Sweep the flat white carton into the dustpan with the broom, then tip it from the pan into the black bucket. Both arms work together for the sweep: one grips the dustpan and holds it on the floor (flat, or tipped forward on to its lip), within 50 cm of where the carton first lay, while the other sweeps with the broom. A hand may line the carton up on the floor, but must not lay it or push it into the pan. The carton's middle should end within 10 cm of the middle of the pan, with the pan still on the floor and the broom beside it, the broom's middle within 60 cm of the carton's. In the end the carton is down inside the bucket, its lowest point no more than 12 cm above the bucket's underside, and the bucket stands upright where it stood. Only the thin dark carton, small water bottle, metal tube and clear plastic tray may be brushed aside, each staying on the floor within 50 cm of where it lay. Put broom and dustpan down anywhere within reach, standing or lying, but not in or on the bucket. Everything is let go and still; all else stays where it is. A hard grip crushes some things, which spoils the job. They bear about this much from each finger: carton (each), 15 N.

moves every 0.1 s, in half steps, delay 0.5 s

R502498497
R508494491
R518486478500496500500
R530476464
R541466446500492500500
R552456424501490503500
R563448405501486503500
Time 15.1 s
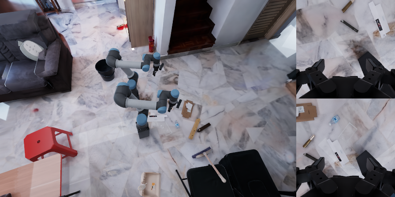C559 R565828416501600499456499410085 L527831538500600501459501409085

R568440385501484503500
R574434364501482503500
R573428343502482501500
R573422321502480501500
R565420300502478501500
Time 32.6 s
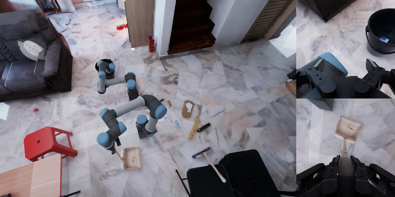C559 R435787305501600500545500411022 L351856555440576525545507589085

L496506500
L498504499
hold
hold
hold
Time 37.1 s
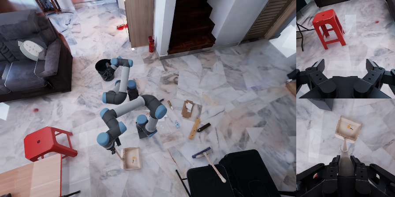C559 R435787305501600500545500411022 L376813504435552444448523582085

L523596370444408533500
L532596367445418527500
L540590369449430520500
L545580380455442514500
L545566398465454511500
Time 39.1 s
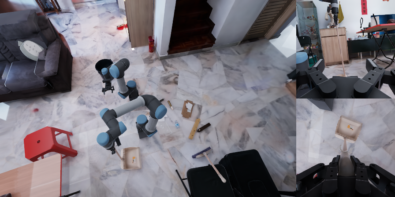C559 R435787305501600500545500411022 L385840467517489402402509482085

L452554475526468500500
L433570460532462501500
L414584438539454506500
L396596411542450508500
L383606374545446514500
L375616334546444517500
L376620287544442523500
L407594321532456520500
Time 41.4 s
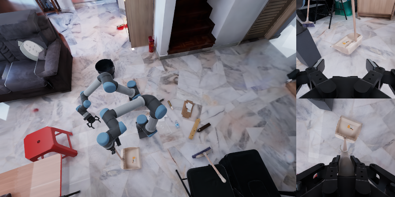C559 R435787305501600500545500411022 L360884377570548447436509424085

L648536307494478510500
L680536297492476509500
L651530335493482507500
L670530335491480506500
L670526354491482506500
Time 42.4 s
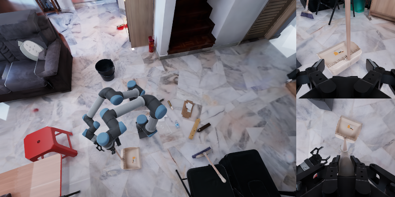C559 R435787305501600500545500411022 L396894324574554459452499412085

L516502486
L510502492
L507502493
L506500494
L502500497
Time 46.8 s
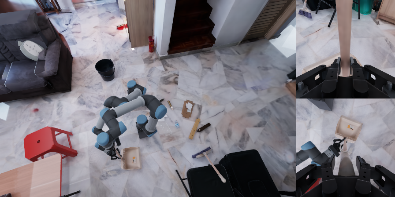C559 R435787305501600500545500411059 L429907303576554463459496409017

hold
hold
R504500498501502503500
R517498496504502509500
R535496496507506519500
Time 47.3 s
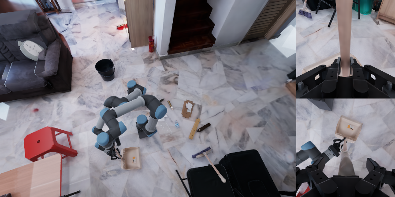C559 R435787305501600500545500411084 L429907303576554463459496409017

R556492493509508531500
R575486493508512543500
R591476494505514555500
R601466493497518564500
R606456493488518568500
R606448496478518569500
R603444499468518565500
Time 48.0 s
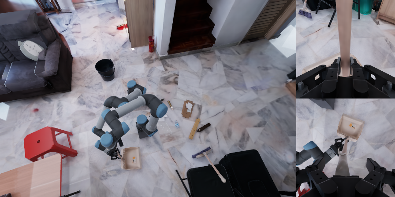C559 R440786305492600503542507410084 L429907303576554463459496409017

R594444500465516559500
R579448502466512547500
R560460502471510534500
R539472501479506522500
R523484501487504513500
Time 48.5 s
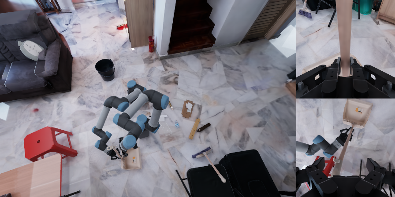C559 R455780304460591502530516406084 L429907303576554463459496409017

R512492500493502507500
R506498499
hold
hold
R503502495
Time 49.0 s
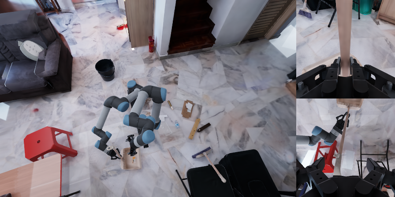C559 R465774304442581492522506403084 L429907303576554463459496409017

R513508487495500497500
R529518473489502495500
R551530457482504491500
R576542439474506488500
R604556426469508485500
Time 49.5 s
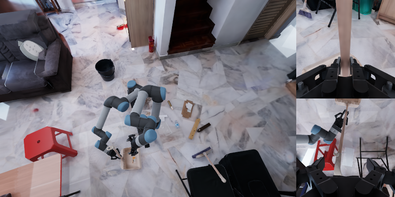C559 R465773304440580491522505403084 L429907303576554463459496409017

R631568417462510481500
R657578412458512476500
R683588412455512469500
R707596420454514464500
R730604432456516458500
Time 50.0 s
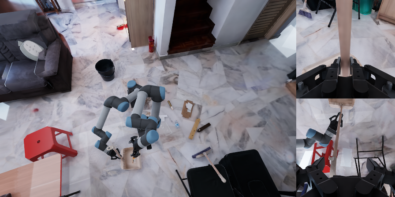C559 R472777299443581485520496402084 L429907303576554463459496409017

R684582453466512467500
R696586467467512463500
R709590483470514457500
R737600498469516452500
R691582505478512460500
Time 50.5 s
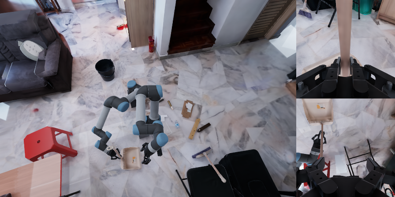C559 R498789286453583469511471405084 L429907303576554463459496409017

R704586522480512457500
R709590540482514453500
R725598559483514449500
R733602576486516447500
R679580565491512459500
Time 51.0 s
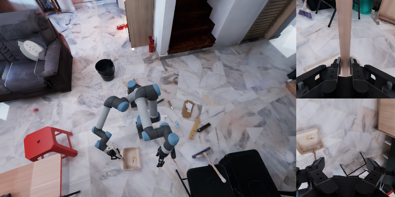C559 R529802282468585457496454412084 L429907303576554463459496409017

R671578577495512459500
R660574584497512460500
R657574592500512460500
R648572596501512461500
R628564593504510464500
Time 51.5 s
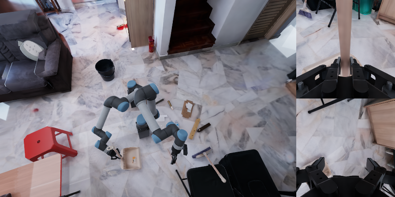C559 R561815290486586450478449417084 L429907303576554463459496409017

R604554580504508472500
R575540561504506479500
R548528540503504488500
R528518523502502494500
R514512511
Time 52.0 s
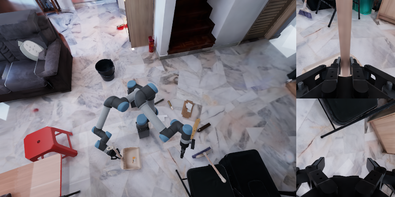C559 R584825303501586449462453420084 L429907303576554463459496409017

R507508504
R504506500
R503506499
R501506498
hold
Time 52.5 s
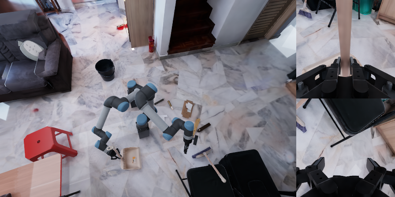C559 R593829310507586450456458421084 L429907303576554463459496409017

hold
hold
R504500498
R513504491499504497500
R531508481498510496500
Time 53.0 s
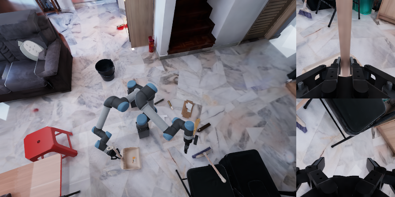C559 R594830310507586450456458421084 L429907303576554463459496409017

R552516469493518493500
R578524459490526489500
R602536451485534486500
R624550446483540482500
R646566445478546479500
R662584449476550475500
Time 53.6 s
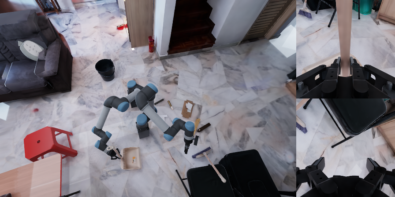C559 R596831309506586450454458422084 L429907303576554463459496409017

R678602458472554470500
R687622469470554465500
R695640483466556460500
R696658501465556454500
R691674519463554450500
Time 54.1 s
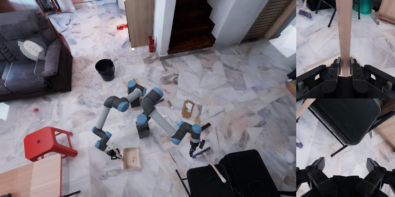C559 R613839301502582442437456436084 L429907303576554463459496409017

R644636522471540460500
R635646538470538457500
R624656550471536456500
R622674565468538449500
R618688579468538446500
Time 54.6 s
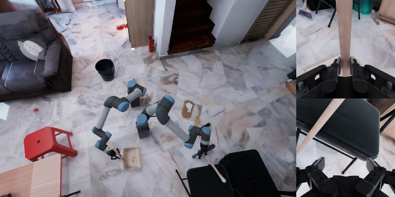C559 R638857297499572431416461461084 L429907303576554463459496409017

R604692589467536444500
R587688595469532445500
R567676597470528446500
R549660590473524452500
R536638582477520457500
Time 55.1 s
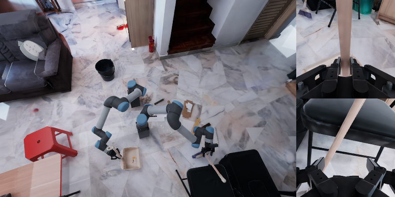C559 R661884304498559420403481488084 L429907303576554463459496409017

R524610567482514465500
R516578550487510475500
R509550534492506483500
R506526520495504490500
R502512511497502493500
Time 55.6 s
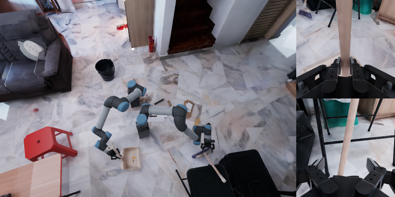C559 R672911318499547412400507505084 L429907303576554463459496409017

R503504507
hold
hold
hold
hold
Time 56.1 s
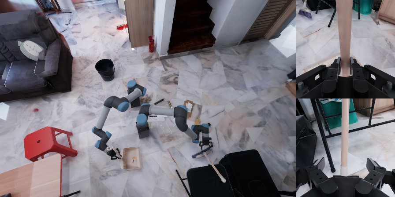C559 R674921324500542409402518508084 L429907303576554463459496409017

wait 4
L489500510501500503490
L459498543503500507490
L418494593503498514490
L376488658508494521490
L347482727510490525490
L375482698511490521490
L378478749513484520490
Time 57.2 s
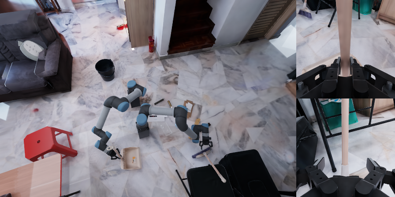C559 R674921324500542409402519508084 L428907303576554463459496409017

L418480690510488514490
L422474747511482512490
L438466797512476510490
L456472749510480506490
L476466785511474502490
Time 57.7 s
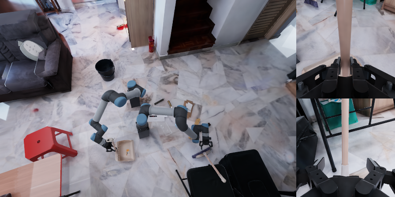C559 R674921324500542409402519508084 L410906329571563468462496407017

L493472710507480500490
L511468734507476497490
L529464738506476494490
L540464733505476492490
L541468694503480492490
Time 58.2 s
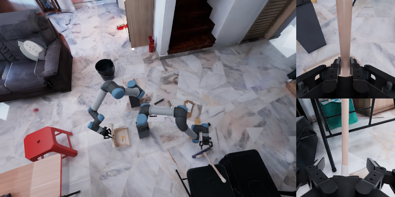C559 R674921324500542409402519508084 L399902366569569479472500404016

L533478632502484494490
L523486580500490496490
L514492542
L508494521
L504496509
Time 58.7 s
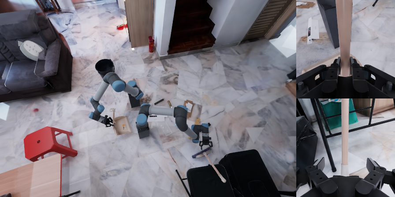C559 R674921324500542409402519508084 L402898401573568490483504401017

L501496506
L501498503
hold
hold
L504504509
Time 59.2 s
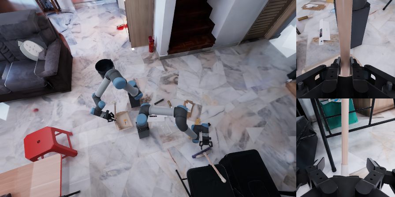C559 R674921324500542409402519508084 L404896410575566493488504401017

L515516533497506498490
L533534568495510497490
L558550603490516494490
L588562631486520491490
L616566646485524490490
L638562644483526489490
L648552629482526491490
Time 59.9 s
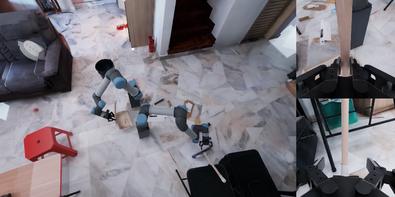C559 R674921324500542409402519508084 L405897413575566493487504401017

L642540601484524492490
L615526573487518494490
L579516543492512497490
L547508523494508498490
L524504510
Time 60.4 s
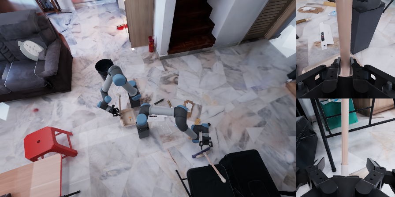C559 R674921324500542409402519508084 L420906434576561480476498403017

L510502504
hold
hold
hold
hold
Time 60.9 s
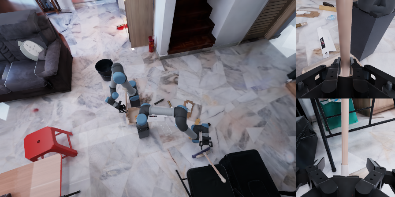C559 R674921324500542409402519508084 L434909443576558471469493405017

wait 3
R504514467
R508544405501500503500
R506558374
R504556389
R501544420
R498530454
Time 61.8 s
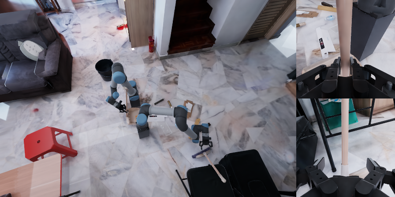C559 R674921324500542409402519508084 L435909443576558470468492406017

R498520477
R498514492
R499508502
R499502509
R501498510
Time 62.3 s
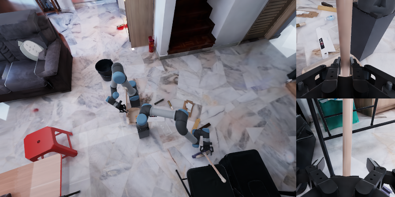C559 R675926309500542409402518508084 L435909443576558470468493406017

R501496510
R501496510
R500494507
R501492506
R502492501
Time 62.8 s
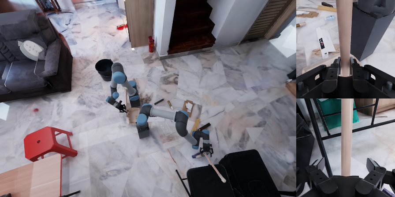C559 R675929307500542409402518508084 L435909443576558470468493406017

R503492499
R502494497
R502496497
hold
hold
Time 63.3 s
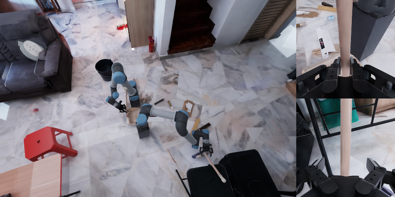C559 R675929309500542409402517508084 L435909443576558470468493406017

hold
R500498500500498500460
R499498502500498500460
R498498503500498500460
hold
R498502503500500500460
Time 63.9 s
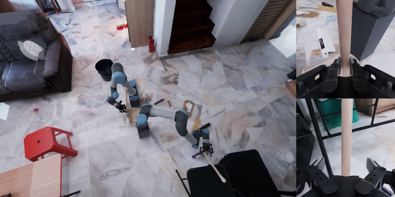C559 R675928309500542409402517508084 L435909443576558470468493406017

R499502502500500500460
R499502502500500500460
R499502502500500500460
R499502502500500500463
R499502502500500500476
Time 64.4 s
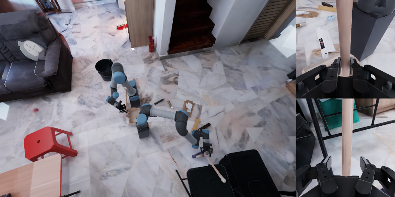C559 R675927309501542409402518507045 L435909443576558470468493406017

R499502502500500500482
R499502502500500500482
R499502502500500500482
R497492508
R496482514498500499490
